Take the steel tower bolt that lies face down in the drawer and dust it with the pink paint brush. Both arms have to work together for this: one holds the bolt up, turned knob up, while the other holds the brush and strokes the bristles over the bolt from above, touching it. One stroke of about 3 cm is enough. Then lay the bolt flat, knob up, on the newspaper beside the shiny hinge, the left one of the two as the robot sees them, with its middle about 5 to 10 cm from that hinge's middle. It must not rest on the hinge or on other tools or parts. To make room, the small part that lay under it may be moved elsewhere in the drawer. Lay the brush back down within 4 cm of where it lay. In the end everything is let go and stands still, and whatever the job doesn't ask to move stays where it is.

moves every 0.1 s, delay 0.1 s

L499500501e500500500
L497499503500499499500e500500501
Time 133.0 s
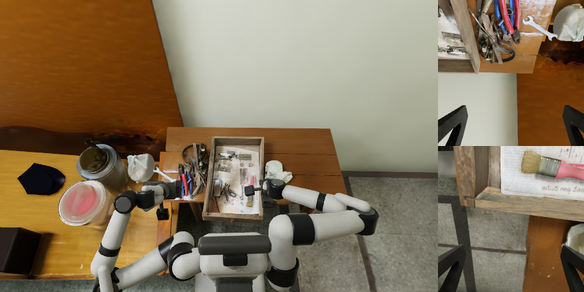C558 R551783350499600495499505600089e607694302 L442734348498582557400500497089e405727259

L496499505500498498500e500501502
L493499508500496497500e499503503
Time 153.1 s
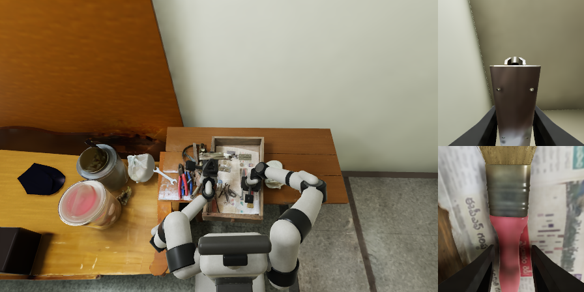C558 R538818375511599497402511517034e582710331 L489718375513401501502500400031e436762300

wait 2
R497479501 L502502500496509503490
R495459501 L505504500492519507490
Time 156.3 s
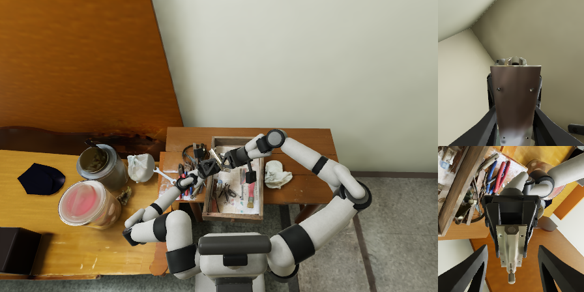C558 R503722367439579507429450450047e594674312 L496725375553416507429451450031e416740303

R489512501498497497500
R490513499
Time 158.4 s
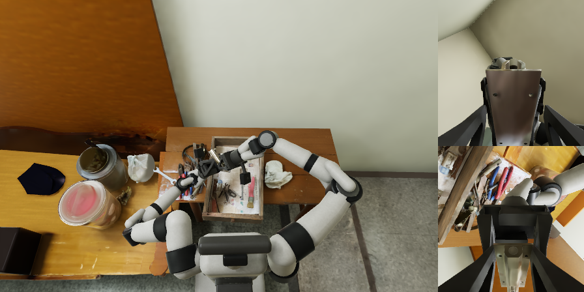C558 R498730367442581504429452449032e591677318 L496724374553415507429451450053e416740303

L499502501
L499502501
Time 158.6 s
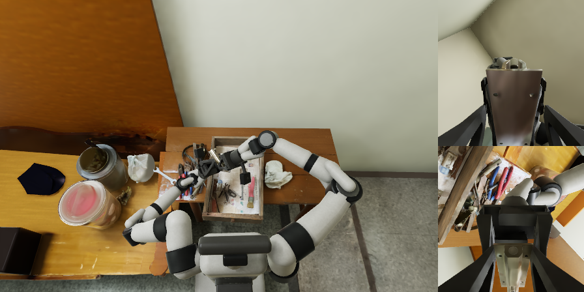C558 R498730367442581504429452449032e591677318 L496724374553416507429451450053e416740303

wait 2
R505492502 L493509500
R509484504 L487517499
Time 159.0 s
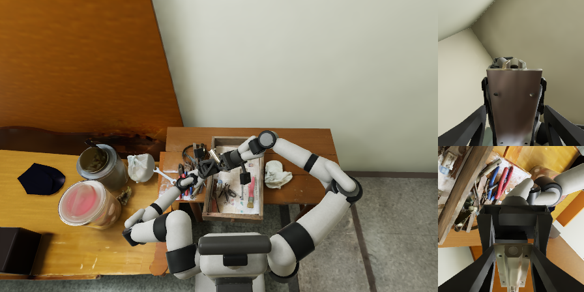C558 R498730367442581504429452449032e591677318 L496725374553416507429451450053e416740303

R515492513 L475513498
R521501526 L469505496
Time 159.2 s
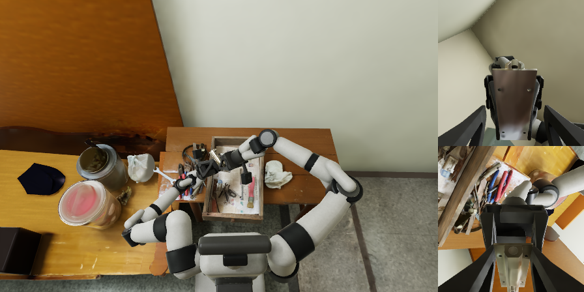C558 R500728367442582503429452449032e591676317 L493728374553416508429451450053e415740302

R523525529500504498490 L462496496e486489488
R519540525499507495490 L460491497e485489487
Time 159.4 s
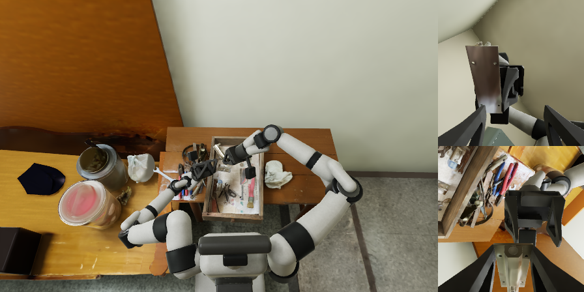C558 R505729373443582505428453449032e591678318 L486728374554416508430450449053e412738300

R511552520499511491490 L460492495
R509560519500516487490 L461494494
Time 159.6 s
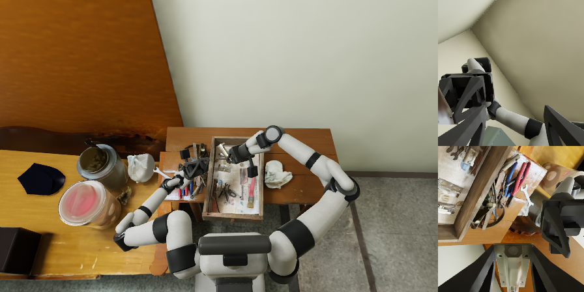C558 R508737378446584508424455454032e591681320 L478726373554416507430450448053e409735298

R509565517500517486490 L476496496
R508565516499517486490 L491497498e499507494
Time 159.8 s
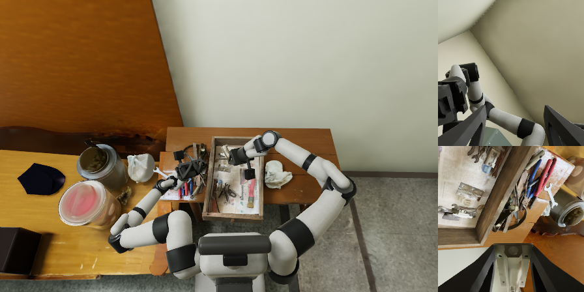C558 R510749382456588514415463463032e590684322 L471726372554416508430450449053e407732296

R508564517500517486490 Le504516495
R507564516499517486490 L502502498
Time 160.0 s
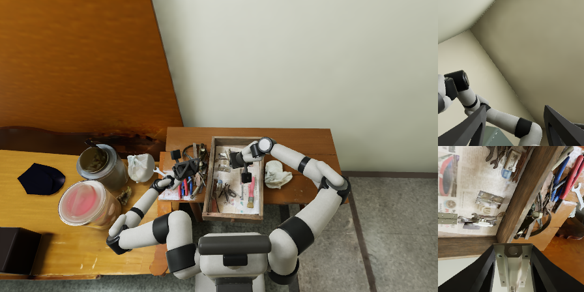C558 R512762386466592519408472474032e589688324 L469724372554416507430450448053e406732295

R506564516499517486490 L502504498
R507565516500517485490 L502501499
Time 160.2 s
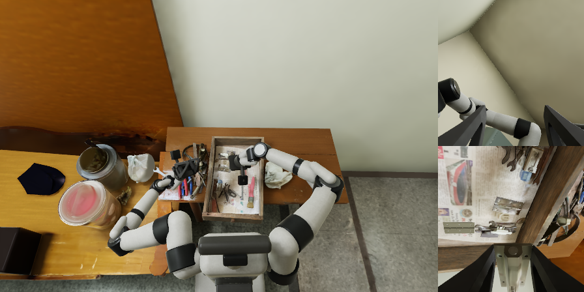C558 R514775389478595522403480486032e586693328 L470725372554416508430450449053e407734294

R506563513500515487490 Le505514496
R504560511499513488490 Le506517495
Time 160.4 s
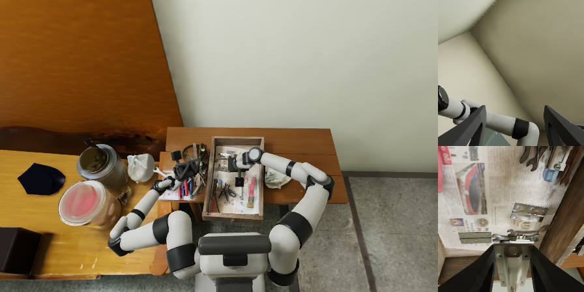C558 R516788393490596524401490498032e582700331 L470725372554416508430450449053e407735293

R502551507499509492490 L501502499
R499543502500504496490 L501504499
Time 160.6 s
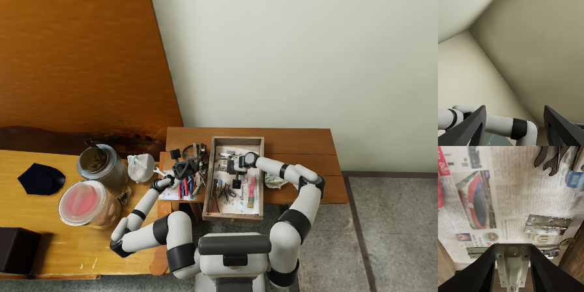C558 R517799395499597524400497507032e578707334 L470724372553416507430451449053e408737293

R499535500 L499500500
R496530499 Le506515496
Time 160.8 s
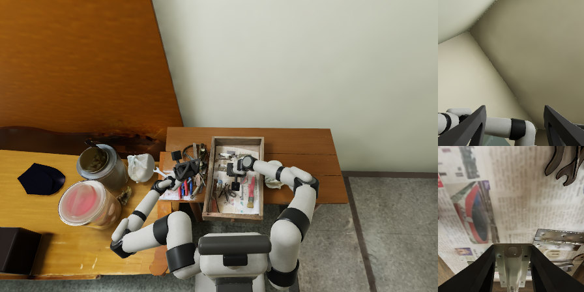C558 R518807395502597524400500510032e575712335 L470725372553416508429450450053e408738292

R498522500 Le507517495
R497516500
